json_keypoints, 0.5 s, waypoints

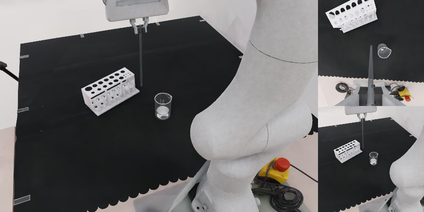R 461 94 373, -39 1 -92, 5 -100 -4, 7. Camera -231 298 742, 66 -26 -71, -35 -94 2
{"arm": {"points": [508.2, 92.4, 483.5, 460.7, 107.6, 373.5, 462.1, 80.2, 372.5]}}

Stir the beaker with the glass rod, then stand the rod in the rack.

{"arm": {"points": [503.1, 89.9, 482.5, 458.1, 96.6, 371.0, 459.4, 76.6, 371.1]}}
